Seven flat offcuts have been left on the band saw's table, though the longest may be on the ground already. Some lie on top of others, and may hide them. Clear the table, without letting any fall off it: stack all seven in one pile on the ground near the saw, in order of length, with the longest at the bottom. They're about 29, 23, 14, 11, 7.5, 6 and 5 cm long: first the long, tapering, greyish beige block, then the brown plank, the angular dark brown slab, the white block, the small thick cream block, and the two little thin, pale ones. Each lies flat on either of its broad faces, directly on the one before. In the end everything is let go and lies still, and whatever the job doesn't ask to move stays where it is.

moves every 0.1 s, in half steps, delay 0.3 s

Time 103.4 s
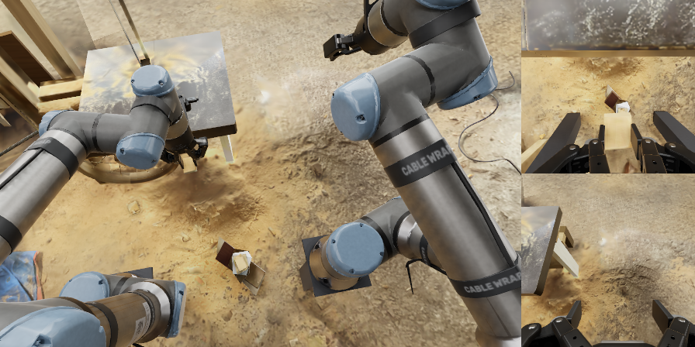C567 R548637378491588546599502517087 L450707342503600491599498515034

L539704405502530499490
L535704404502530499490
L533704405504530499490
L533704405504530499490
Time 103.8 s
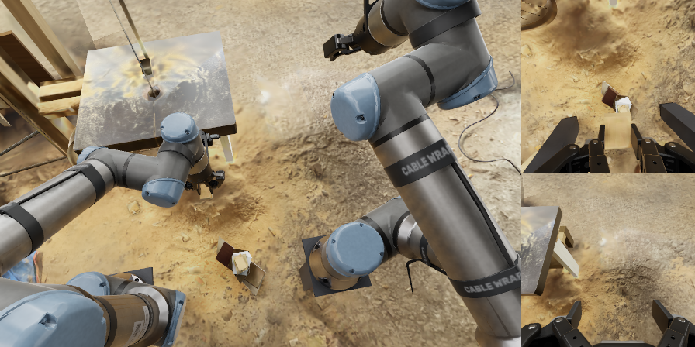C567 R548637378491588546599502517087 L458730331503600492600498502034

L531704406504530499490
L530704404502530499490
L530704404502530499490
L530704404502530499490
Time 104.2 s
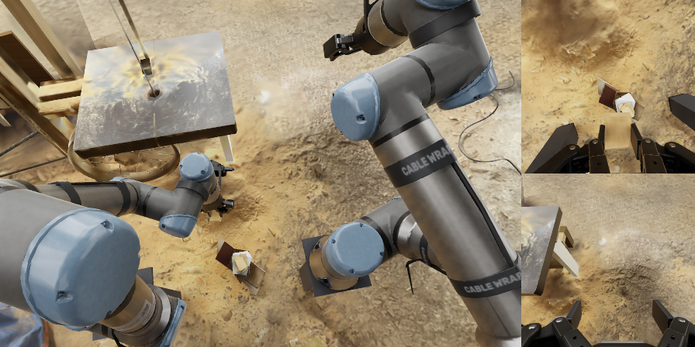C567 R548637378491588546599502517087 L463755320502600493599497490034

L530704404502530499490
L530704404502530499490
L528684413504526499490
L523666422504524499490
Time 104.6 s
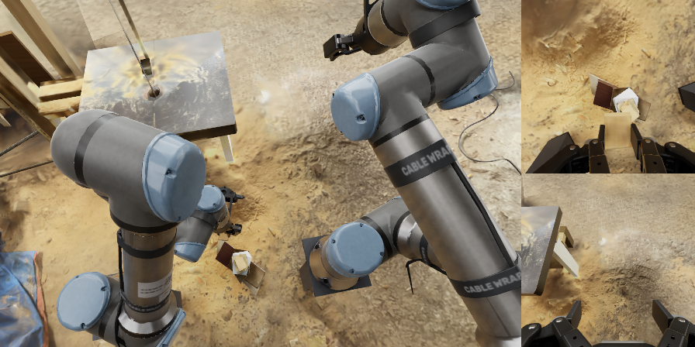C567 R548637378491588546599502517087 L467779310502600493597497478034

L516618442502516499490
L509576462502510499490
L504542477500506500490
L502520488
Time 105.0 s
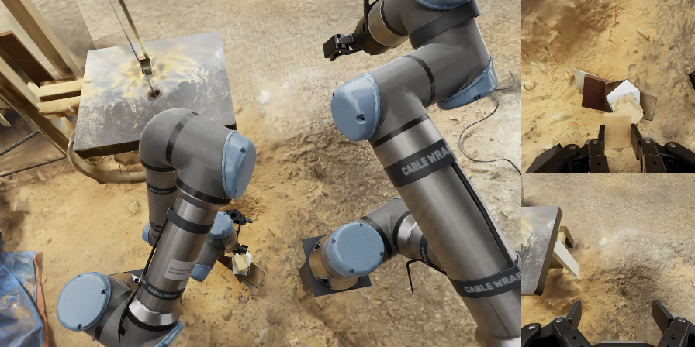C567 R548637378491588546599502517087 L471802300502600494594496467034

L500510494
L500504496
hold
hold
